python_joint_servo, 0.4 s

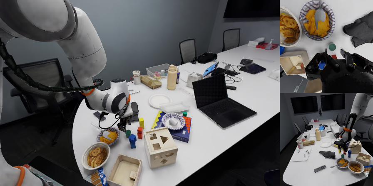R joints -18 27 7 -140 -14 167 92, 464 -69 85, 0 1 -100, 100 -3 0, 60. Camera 33 -380 683, 76 35 -55, 38 -92 -7
arm.servo_j([-0.308, 0.479, 0.115, -2.438, -0.246, 2.912, 1.614])
arm.gripper.move(0.060)

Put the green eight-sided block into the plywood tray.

arm.servo_j([-0.287, 0.504, 0.096, -2.430, -0.250, 2.930, 1.625])
